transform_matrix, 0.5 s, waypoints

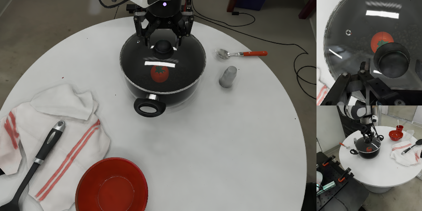R 520 -26 153, 0 0 -100, 2 100 0, 70. Camera 912 -44 560, -46 1 -89, 2 100 0
matrix: -1.000 0.019 -0.004 0.520 0.019 1.000 -0.003 -0.026 0.003 -0.003 -1.000 0.153; gripper: 0.070

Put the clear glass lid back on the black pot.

matrix: -1.000 0.018 -0.002 0.519 0.018 1.000 -0.003 -0.026 0.002 -0.003 -1.000 0.243
